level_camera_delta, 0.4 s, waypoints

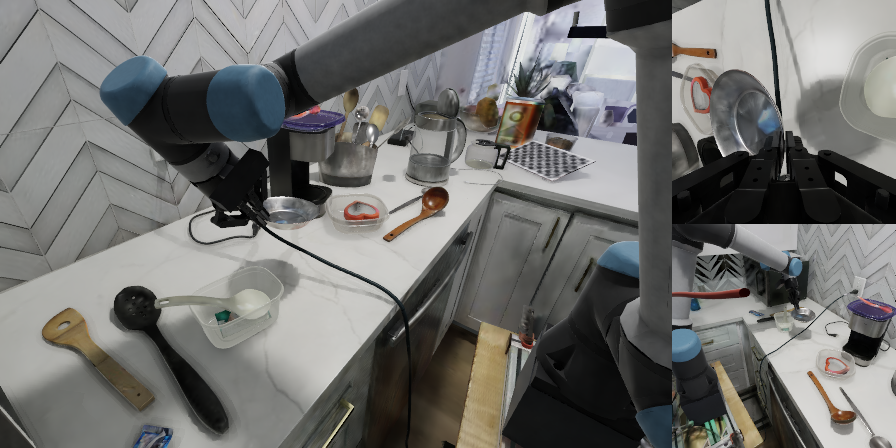R -132 301 520, 32 83 45, -52 55 -65, 4. Camera 472, 2 52 86, 100 -3 0

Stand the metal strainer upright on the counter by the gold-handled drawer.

R478473418497494502496
